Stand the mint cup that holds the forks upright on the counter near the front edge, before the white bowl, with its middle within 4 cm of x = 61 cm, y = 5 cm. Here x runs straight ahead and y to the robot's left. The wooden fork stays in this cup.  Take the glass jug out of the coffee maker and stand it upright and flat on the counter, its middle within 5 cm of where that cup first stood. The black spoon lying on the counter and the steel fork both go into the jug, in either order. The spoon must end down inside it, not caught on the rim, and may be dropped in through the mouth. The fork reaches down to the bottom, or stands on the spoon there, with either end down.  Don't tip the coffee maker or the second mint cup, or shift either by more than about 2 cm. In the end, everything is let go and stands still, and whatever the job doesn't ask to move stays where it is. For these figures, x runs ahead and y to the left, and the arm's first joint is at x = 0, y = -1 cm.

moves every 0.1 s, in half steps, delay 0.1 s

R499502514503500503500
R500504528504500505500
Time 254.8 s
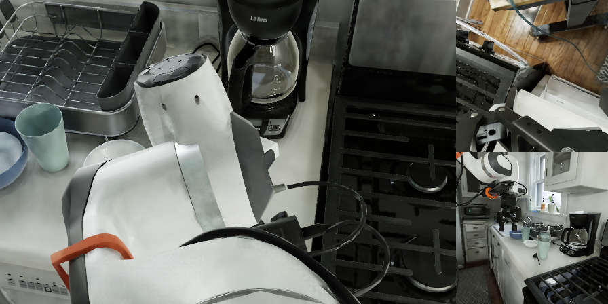C551 R507674334523596484404520480088e508568233

R501510567510500512500
R501514601515500518500
R501520635518500524500
R502524658520500527500
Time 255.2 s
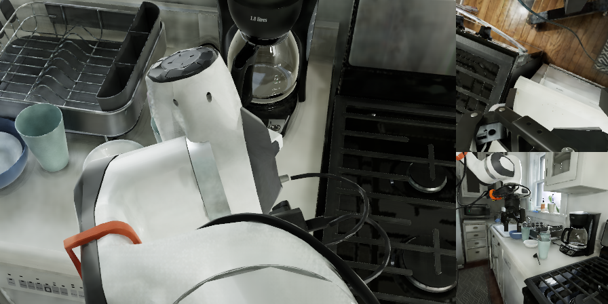C551 R506675344517598492403515481088e508568239

R500526672520500530490
R501528679521498532490
R501528682523498530472
R502528683523498528481
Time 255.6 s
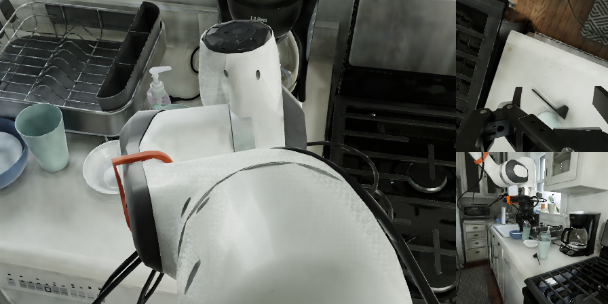C551 R506679368501600504401502483075e507567254

R502526673522498526463
R500524662521496525474
R500520631515496518482
R499514602513496513492
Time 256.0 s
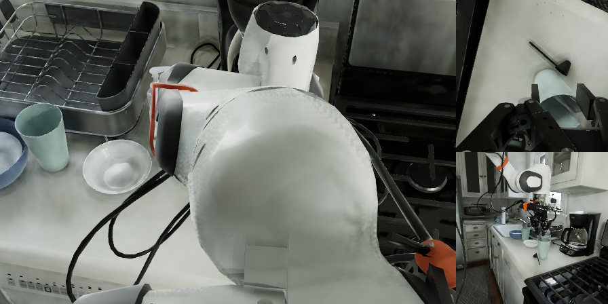C551 R506683389488598515402491483038e505569270

R500506565509498508500
R499498540507498505500
R501494523
R501492517
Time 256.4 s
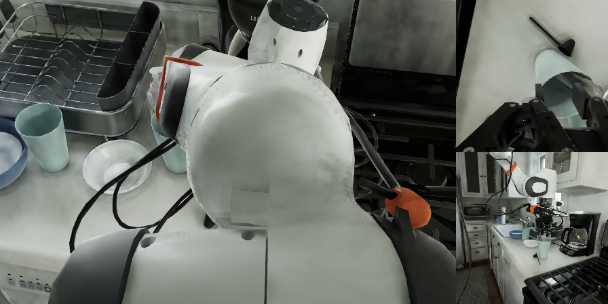C551 R506684396486598517402489482037e504571277

R502492514
R502494512
R502496509
R501498507
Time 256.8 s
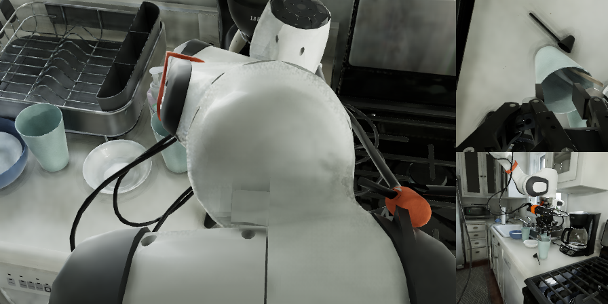C551 R506683397485597518402488481037e504571278

R501500504
hold
hold
hold
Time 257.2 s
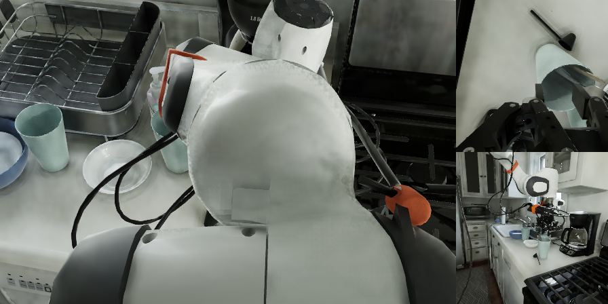C551 R507683398485597518403488481037e504571278

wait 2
R498508504
R499518508
R498542520
R499564530
R499580540
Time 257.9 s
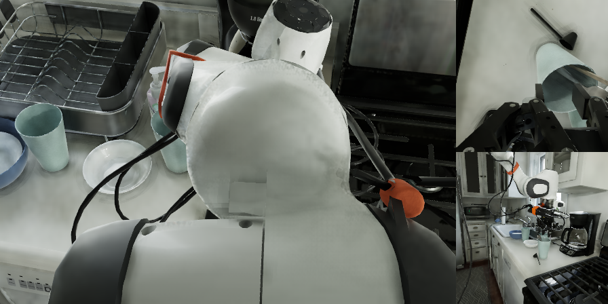C551 R506687399484597519403488481037e504573282

R499588545
R498580544
R495568541
R493546532
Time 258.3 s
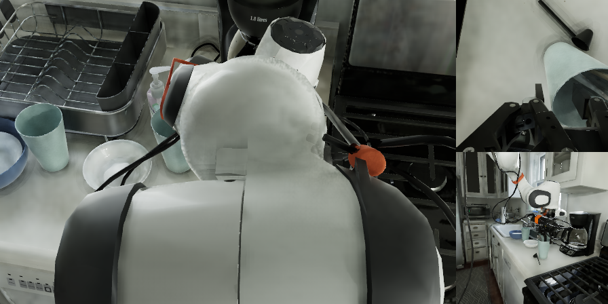C551 R507700405485597518402488481037e502577291

R494528524
R494512515
R496502508
R495498504501500502463
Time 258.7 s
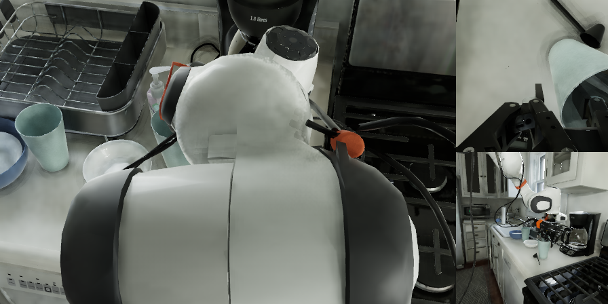C551 R506703407486597518402489481037e501580295

R496496501500500503463
R497498500498500501466
R499498498498500501476
R500498497498500501487
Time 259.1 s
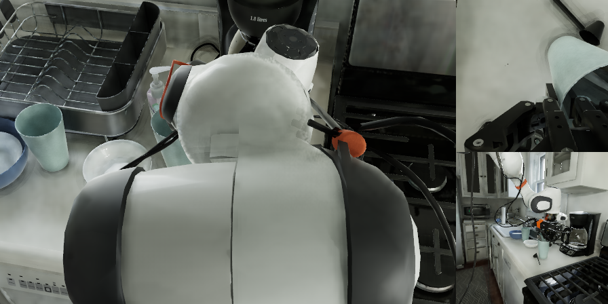C551 R506703408485597519402488481005e501580295

R499500496498500501495
R499492496499500498495
R499484496499498498495
R497462497
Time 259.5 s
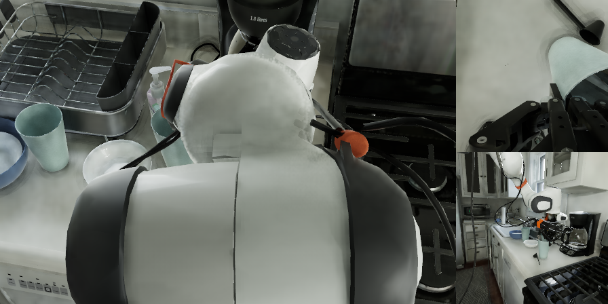C551 R506703408485597519402488481005e502580295

R499442496
R499424493
R502416490
R507426486
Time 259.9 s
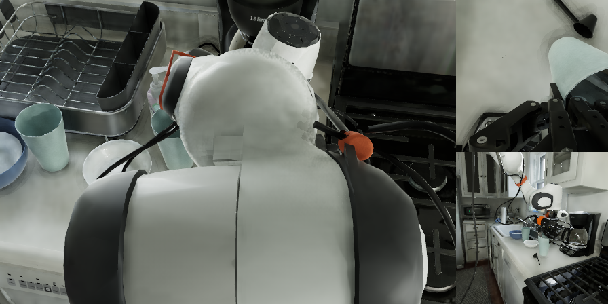C551 R505696409483597519403487479005e502578293

R508442485
R511466485496504495495
R511482485496504495495
R510490487496506495495
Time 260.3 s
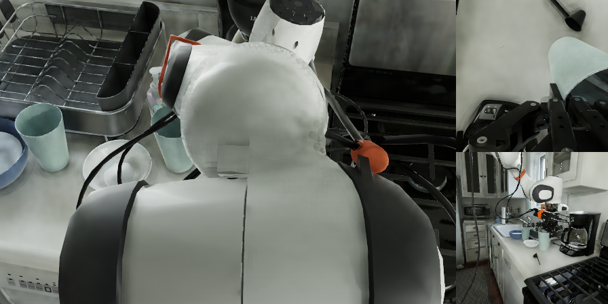C551 R505689409483597519403487479005e503576290

R510494487496504495495
R510494487496504495495
R510494487496504495495
R508492488497504497495
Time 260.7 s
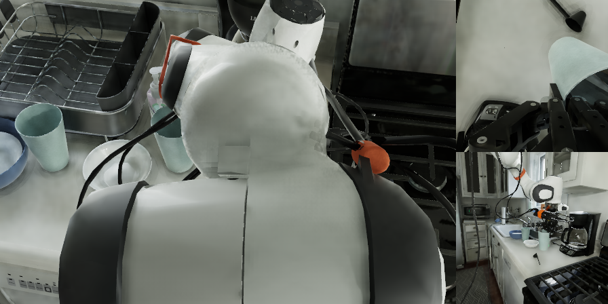C551 R506689409484597519403488480005e503576289

R504492492
R499494493
R498498494
R496502495
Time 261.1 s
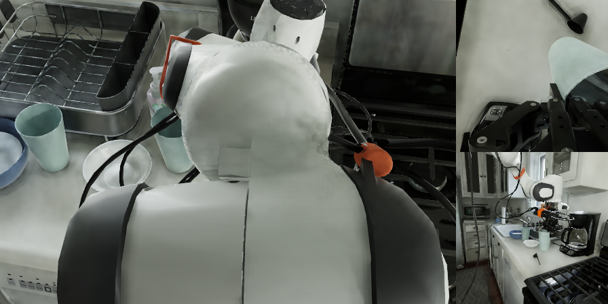C551 R506688408485597518403488481005e503576289

R497504497
hold
hold
hold
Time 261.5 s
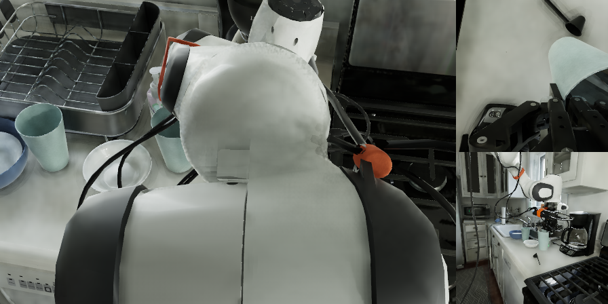C551 R506689407485597518403488481005e503576288

hold
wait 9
R485500497
R468498493
R426496481
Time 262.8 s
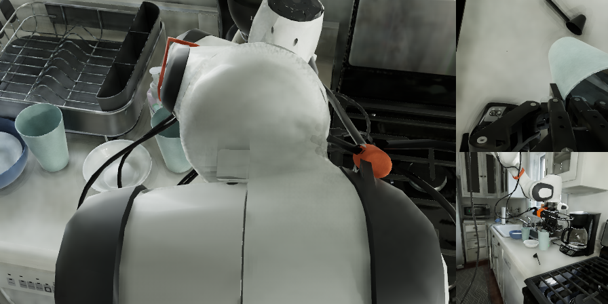C551 R505688408485597518403488481005e502575288

R390492472500498500495
R354490460
R335490453
R331500448500498500495
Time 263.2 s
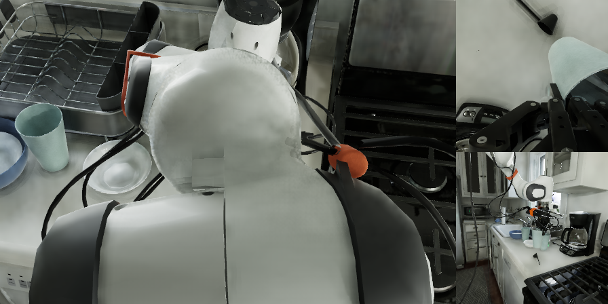C551 R486688404484597518403488479005e499574285

R336512447
R343526449
R348538452499500498495
R371550462
